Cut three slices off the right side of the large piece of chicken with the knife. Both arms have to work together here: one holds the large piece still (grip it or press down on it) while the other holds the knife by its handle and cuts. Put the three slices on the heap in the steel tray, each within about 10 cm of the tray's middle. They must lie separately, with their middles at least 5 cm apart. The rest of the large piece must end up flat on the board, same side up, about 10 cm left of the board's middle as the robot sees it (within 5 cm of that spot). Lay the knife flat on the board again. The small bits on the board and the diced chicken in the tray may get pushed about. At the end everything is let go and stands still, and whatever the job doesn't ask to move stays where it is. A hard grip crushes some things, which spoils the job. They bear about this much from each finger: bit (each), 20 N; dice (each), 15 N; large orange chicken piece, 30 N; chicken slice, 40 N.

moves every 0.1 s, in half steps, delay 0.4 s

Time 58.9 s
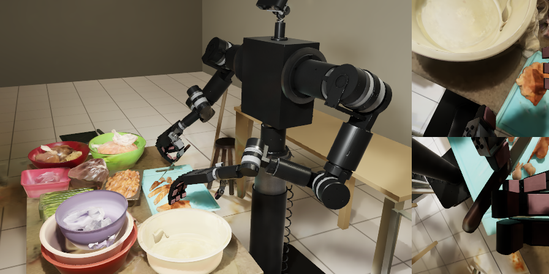C520 R465701723475574437470556577000e503659791 L504700611521557579584447515117e611664571 E500560

R480538550525486553500 L504498487
R479536548523488549500e556504508
R483534534517492537500e560508496
R496540527514496522500
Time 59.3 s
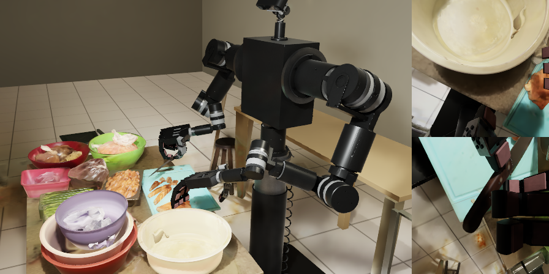C520 R457705734447566446445521580000e515660800 L507698601522555581582445515117e613664564 E500560

R496528512505498512500
R501520503e534504490
R500510500e534502494
R504506504
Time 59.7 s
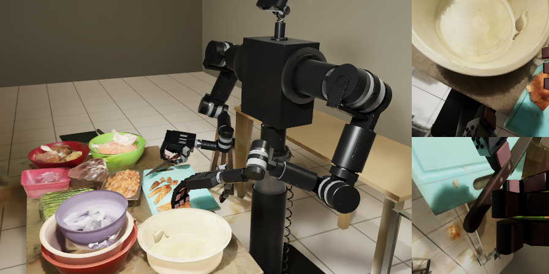C520 R453712743432553450437491577000e525660802 L507698600522554581582444515117e613664563 E500560

hold
hold
hold
R500506500
